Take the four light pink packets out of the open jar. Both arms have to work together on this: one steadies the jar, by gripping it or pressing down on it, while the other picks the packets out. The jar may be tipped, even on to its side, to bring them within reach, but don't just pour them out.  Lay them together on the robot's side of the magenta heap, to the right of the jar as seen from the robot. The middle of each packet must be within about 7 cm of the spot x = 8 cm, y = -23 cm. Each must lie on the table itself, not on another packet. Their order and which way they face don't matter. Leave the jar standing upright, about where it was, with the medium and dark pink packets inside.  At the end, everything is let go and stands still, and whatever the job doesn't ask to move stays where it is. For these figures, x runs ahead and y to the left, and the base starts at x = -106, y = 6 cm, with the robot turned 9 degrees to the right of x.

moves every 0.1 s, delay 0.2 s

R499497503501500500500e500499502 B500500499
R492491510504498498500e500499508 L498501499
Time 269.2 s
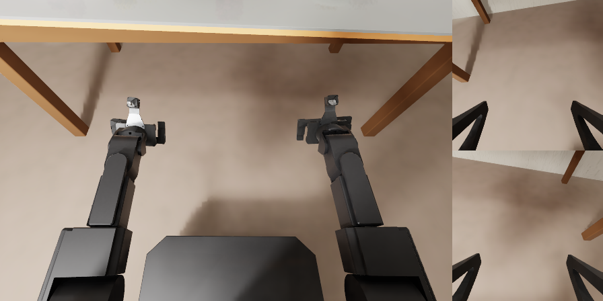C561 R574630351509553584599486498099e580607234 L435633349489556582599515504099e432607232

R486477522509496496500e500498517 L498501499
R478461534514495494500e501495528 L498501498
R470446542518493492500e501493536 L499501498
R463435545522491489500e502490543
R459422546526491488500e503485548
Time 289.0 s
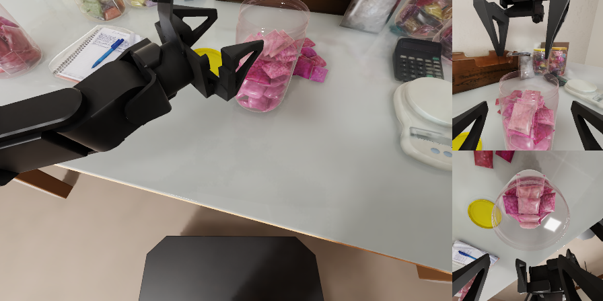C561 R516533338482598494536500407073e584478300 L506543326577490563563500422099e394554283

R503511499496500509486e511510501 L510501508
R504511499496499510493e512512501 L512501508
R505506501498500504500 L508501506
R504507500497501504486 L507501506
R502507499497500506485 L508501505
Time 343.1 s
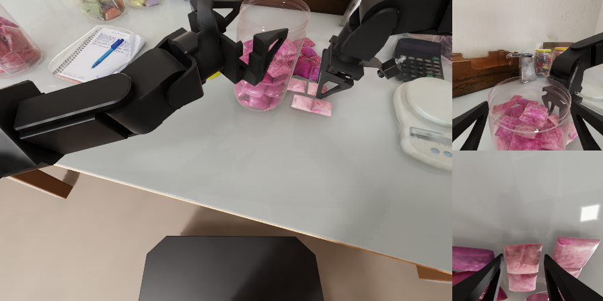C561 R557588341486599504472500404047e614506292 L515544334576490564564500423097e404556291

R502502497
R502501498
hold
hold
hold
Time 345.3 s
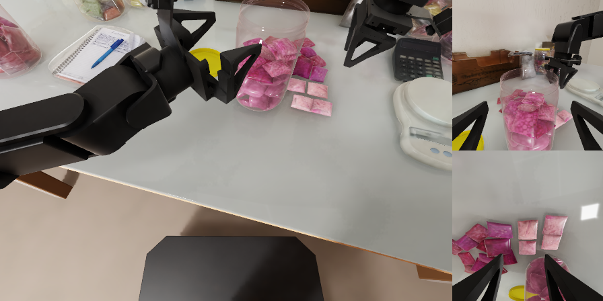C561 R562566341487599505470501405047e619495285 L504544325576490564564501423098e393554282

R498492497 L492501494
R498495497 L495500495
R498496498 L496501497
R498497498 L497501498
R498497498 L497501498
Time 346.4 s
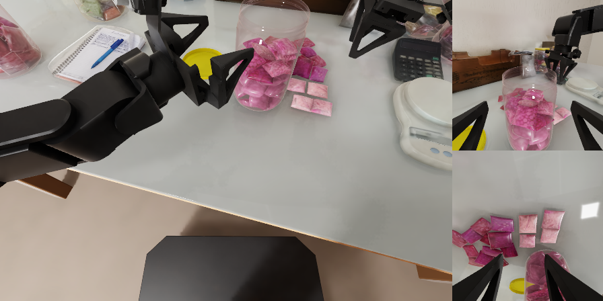C561 R562561340486599506470501405047e619492284 L502544323576490564564501424098e391553279

hold
hold
hold
hold
hold
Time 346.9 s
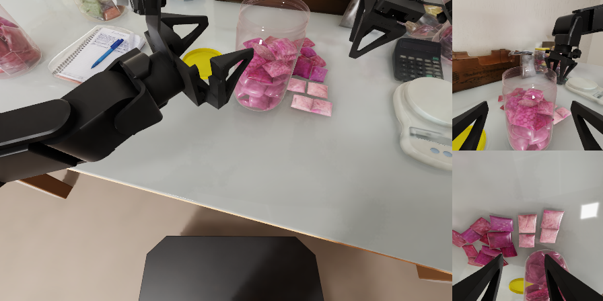C561 R562561340486599505470501404047e619492284 L502544323576490564564501424098e391553279

hold
hold
hold
hold
hold
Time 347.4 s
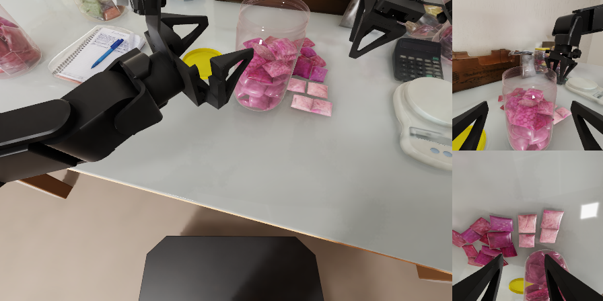C561 R562561340486599505470501404047e619492284 L502544323576490564564501424098e391553279

hold
hold
hold
hold
hold
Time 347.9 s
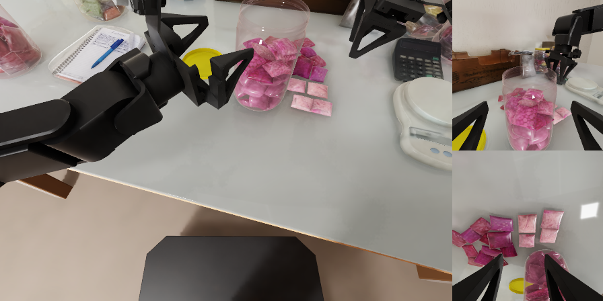C561 R562561340486599505470501404047e619492284 L502544323576490564564501424098e391553279

done
